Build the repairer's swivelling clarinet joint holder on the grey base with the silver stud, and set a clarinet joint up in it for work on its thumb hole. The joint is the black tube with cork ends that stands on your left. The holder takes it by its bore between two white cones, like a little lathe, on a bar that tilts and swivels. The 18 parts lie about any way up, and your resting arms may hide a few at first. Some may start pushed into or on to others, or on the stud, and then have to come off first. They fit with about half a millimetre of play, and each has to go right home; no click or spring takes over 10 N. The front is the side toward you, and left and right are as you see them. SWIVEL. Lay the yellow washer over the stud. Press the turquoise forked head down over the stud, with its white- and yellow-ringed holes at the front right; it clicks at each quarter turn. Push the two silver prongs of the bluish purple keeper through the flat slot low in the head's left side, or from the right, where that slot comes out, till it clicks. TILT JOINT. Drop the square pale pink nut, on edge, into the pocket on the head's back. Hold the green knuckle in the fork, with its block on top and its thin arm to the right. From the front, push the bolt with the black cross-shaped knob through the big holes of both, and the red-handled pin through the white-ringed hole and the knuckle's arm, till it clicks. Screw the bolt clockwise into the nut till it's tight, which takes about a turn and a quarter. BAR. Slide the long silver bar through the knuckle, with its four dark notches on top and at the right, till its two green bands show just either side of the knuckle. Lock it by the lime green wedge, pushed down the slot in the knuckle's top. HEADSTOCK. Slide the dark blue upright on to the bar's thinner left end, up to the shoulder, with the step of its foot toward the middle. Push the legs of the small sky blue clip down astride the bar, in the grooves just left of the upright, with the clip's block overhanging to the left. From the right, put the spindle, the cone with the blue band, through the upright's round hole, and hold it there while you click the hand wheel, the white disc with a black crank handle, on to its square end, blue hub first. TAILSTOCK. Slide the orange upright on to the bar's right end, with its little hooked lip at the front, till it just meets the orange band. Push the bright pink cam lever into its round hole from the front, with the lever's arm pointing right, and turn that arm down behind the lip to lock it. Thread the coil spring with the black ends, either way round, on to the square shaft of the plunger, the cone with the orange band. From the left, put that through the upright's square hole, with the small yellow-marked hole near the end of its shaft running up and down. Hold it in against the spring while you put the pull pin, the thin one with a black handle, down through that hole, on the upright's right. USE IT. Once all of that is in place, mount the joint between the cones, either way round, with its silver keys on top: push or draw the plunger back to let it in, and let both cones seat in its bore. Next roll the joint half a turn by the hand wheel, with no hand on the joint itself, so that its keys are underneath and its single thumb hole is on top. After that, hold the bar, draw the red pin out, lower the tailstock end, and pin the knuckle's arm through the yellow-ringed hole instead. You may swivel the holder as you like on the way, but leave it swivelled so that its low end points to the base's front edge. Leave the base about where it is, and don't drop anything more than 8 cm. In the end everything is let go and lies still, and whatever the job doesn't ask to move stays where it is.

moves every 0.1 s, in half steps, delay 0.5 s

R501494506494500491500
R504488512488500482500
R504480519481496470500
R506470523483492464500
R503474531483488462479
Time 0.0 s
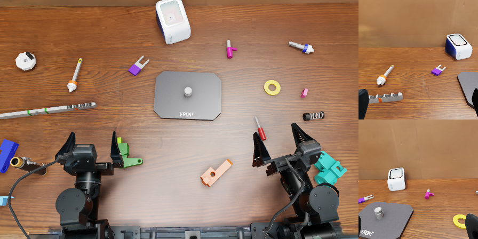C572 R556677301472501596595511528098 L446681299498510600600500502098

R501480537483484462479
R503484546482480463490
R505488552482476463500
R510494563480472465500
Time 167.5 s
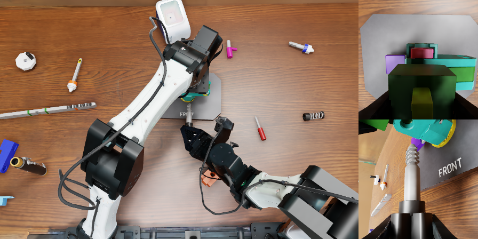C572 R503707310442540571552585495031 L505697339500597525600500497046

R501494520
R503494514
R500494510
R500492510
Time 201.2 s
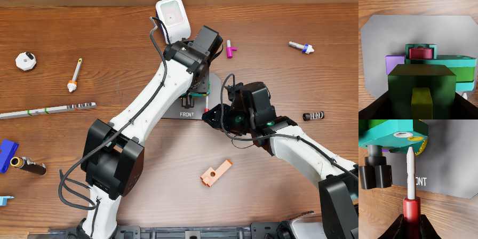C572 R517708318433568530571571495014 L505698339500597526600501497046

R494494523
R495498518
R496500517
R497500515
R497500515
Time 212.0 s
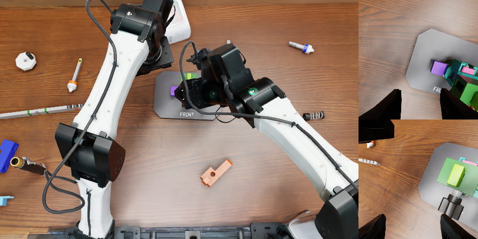C572 R501681326443575532581545538052 L481680345501598519596494528037

R462540471519500484500 L404548512488464492500
R471544490522500481500 L407552509487464491500
R480548501524500480500 L410554504488466489500
R485552507526498476500 L411556499488466489500
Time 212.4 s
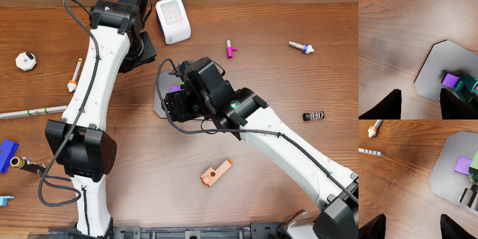C572 R493683319446578532582541540052 L470682348502599516591492541037

R489552509529496476500 L410556494486466488500
R491548513530494477500 L411554492486464488500
R493546514529494476500 L410556489486464488500
R496546517530494474500 L411554485487464487500
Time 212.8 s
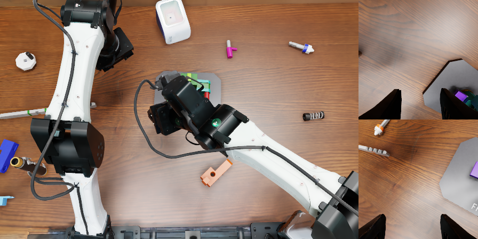C572 R485685315448576540582531547052 L455685350503599515582489557037

R496542517530494474500 L412554483489466488500
R500542514528494473500 L413554479489466488500
R501542516528494473500 L415556476489466485500
R501540516528494473500 L416556474489466485500
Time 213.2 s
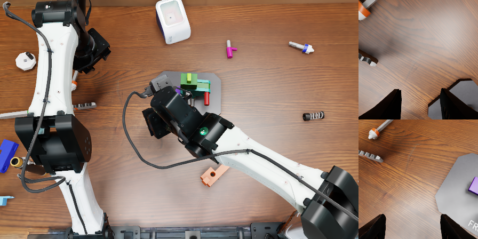C572 R481689317452572550583518553052 L441688351505599513570487570037

R504540515529496472500 L417556470489464485500
R504540512529496472500 L416556467489464485500
R505540511528496470500 L420554465491464484500
R509538508526498469500 L419554462491464484500
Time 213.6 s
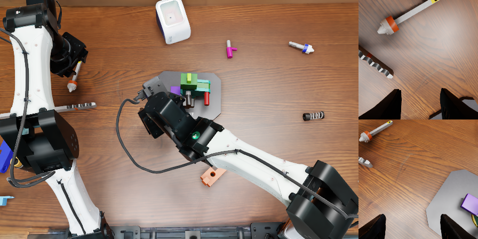C572 R479691321456567560582502557052 L426691349508599512556485582037

R509538508526498469500 L420554457491466484500
R510536507528500470500 L423554457490466483500
R513538506527500468500 L426554452491466482500
R515538503525502466500 L427554450492464483500
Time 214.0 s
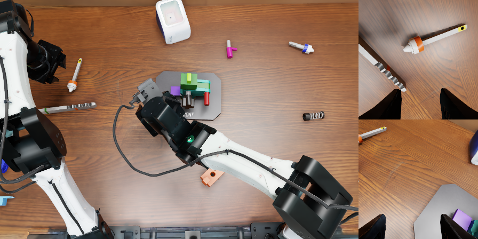C572 R478693326460559570580485558052 L412695346511599513540484590037

R515536503525502466500 L429548449494464484500
R517534500525504466500 L431550445494464484500
R520536499525504466500 L432552444494464481500
R519536496524506465500 L436554442494466481500
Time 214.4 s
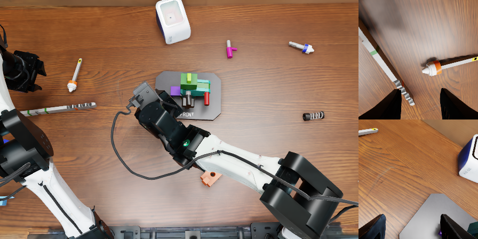C572 R478695329465552578577469556052 L399699341515598514523483596037

R525538495527508460500 L440552442494466481500
R529536493529510457500 L445548443495468482500
R538538490528514452500 L465542459496478485500
R546540486528518449500 L486538474496486488500
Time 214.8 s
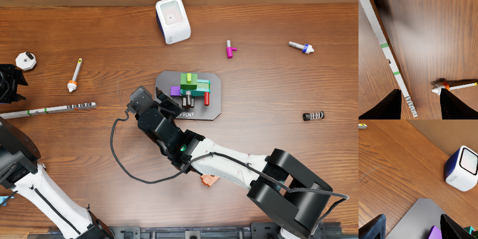C572 R479696331471543585573452549052 L386701334517597517504482598037

R551536482528522449500 L502534487497492491500
R556536478526524445500 L505532489497496491500
R562538472521526444500 L506530487496496492500
R566538468520528443500 L503528488496496492500
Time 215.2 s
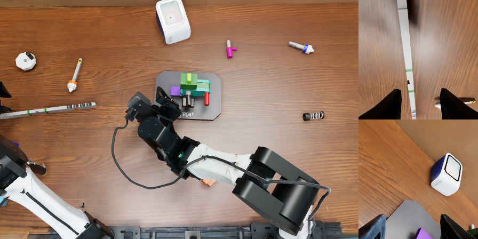C572 R481698332478532592566435538052 L376705326519596519487483598037

R566536463515530447500 L502524489496496495500
R561536464508528452500 L498516492498496496500
R554530467505524460500 L497510493
R544524472506520470500 L498504496
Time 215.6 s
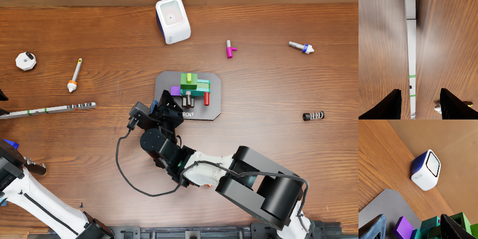C572 R487700331492519598554419520052 L374706325521596520484483597037

R537524474503516475500
R531526475499512477500
R529524476499510480500
R524520475500510486500
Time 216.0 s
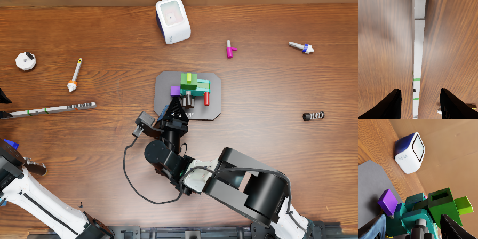C572 R495703328507510599538408507052 L375709324523596519482485597037

R523524477499510484500
R523524477500510486500
R519522479501506488500
R514522483498504489500
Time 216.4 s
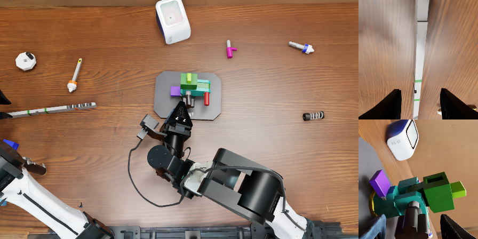C572 R499704326515506599529404502052 L375709323523595519482485597037

R509520484497502491500
R506516485497502493500
R505516486499500494500
R505514486
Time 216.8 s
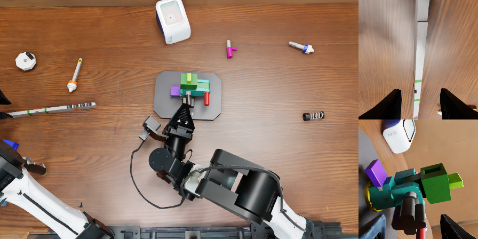C572 R502704324520504598525403499052 L375709323523595519482485597037

R504514491
R505510493
R502504497
hold
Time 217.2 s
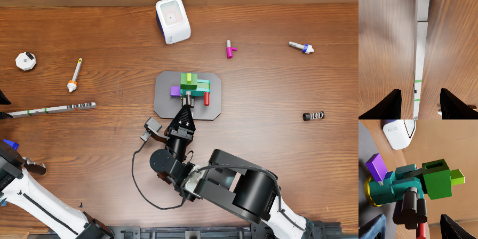C572 R503705324521504598523403499052 L375709323523595519482485597037

hold
hold
R505500513
R510500524498502499500
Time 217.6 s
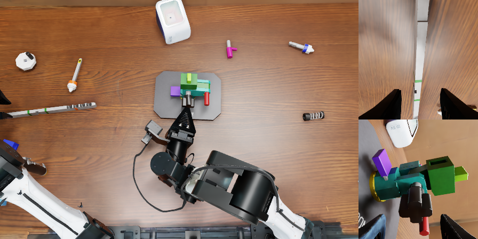C572 R503707322521504598520402499052 L375709323523595519482485597037

R510502524
R510502528
R506500531
R503500531
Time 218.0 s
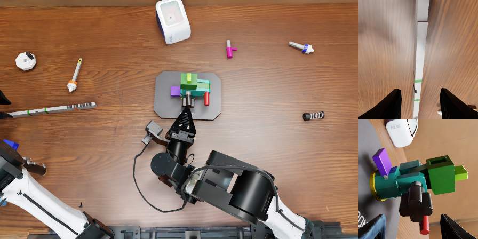C572 R503707322521504598521402499052 L375709323523595519482485597037

R499498526
R496496527
R495494528499494504500
R496494531499496504500
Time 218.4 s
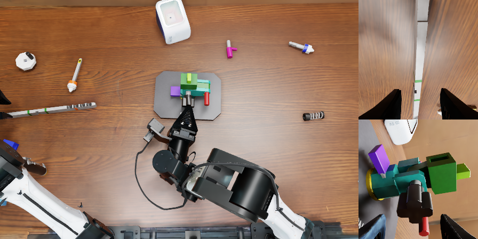C572 R505707324523504597520402499052 L375709323523595519482485597037

R496494531501496506500
R493492524502496504500
R491492520502496504500
R490492518
